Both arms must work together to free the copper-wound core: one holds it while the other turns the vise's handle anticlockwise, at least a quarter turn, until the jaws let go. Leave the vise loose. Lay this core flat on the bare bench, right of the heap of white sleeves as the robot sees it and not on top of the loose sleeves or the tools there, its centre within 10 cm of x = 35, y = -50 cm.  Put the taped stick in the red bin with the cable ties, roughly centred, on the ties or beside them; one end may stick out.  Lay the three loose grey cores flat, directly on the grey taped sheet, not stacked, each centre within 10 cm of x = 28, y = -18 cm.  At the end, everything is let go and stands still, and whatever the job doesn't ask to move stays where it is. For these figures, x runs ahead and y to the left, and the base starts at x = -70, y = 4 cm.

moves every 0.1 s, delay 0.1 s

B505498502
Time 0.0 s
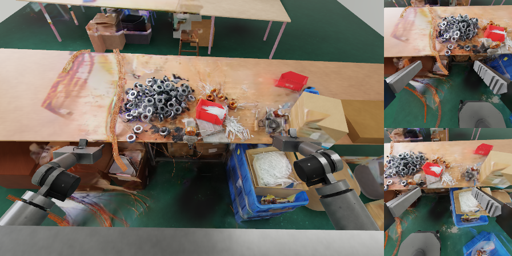C553 R607667366499567575600502499078e615633249 L397685360501566575600500498078e391636239 E500552

R500498502 B509496504
R500497502 B514494505
R500498501 B517493505
B518492506
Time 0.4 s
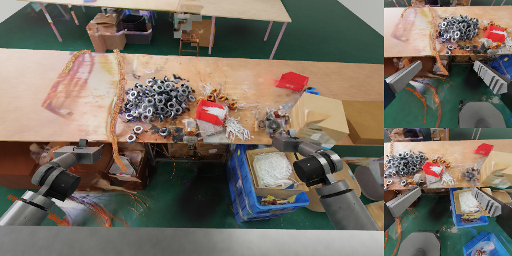C553 R607665369500567574600502498078e613631252 L397683364501566575600500498078e390634243 E500552

B518492506
B518492507
B518492507
B518492507
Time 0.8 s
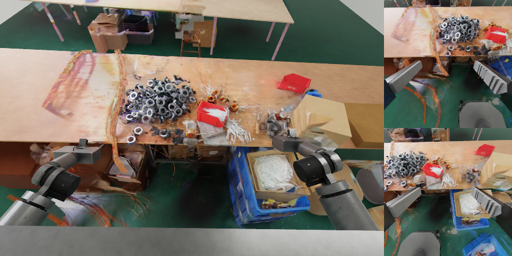C552 R606665369500567575600502498078e612631251 L396683364501566575600500498078e389634243 E500552

B519492506
B519491506
B519491506
B518491506
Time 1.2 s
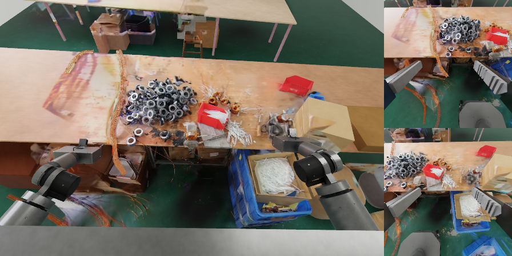C553 R606664369500567575600502498078e612631252 L396682364501566575600500498078e389633243 E500552

B518492507
B518492507
B518492507
B518492506
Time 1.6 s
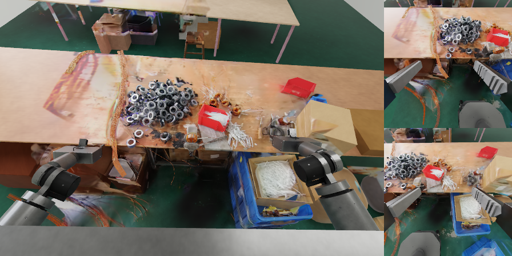C553 R605665367500567575600502498078e611631249 L394683362502566575600500497078e387634242 E500552

B518491506
B518491506
B518491507
B519492507
